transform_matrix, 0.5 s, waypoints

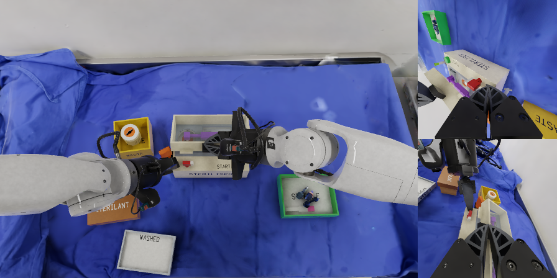R 377 14 147, 28 74 -61, 91 -1 41, 0. L 344 105 81, 37 -54 -76, -12 78 -61, 0. Camera 115 21 825, 37 0 -93, -1 -100 0
right matrix: -0.300 0.911 0.284 0.377 0.670 -0.011 0.742 0.014 0.679 0.412 -0.607 0.147; gripper: 0.000
left matrix: -0.922 -0.123 0.366 0.344 -0.317 0.783 -0.535 0.105 -0.221 -0.610 -0.761 0.081; gripper: 0.000

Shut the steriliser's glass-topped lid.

right matrix: -0.338 0.890 0.307 0.357 0.668 -0.003 0.744 0.014 0.663 0.456 -0.594 0.115
left matrix: -0.924 -0.125 0.362 0.343 -0.314 0.788 -0.530 0.107 -0.219 -0.603 -0.767 0.079
